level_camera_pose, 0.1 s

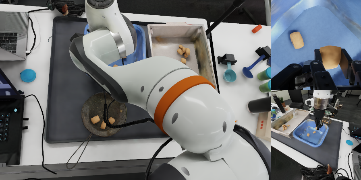R -18 724 339, 1 100 3, -69 -1 73, 28. Camera 855, 15 96 24, 99 -16 0
R496681335501600503431499573028

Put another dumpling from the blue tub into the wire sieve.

R499677319500600500435501576028
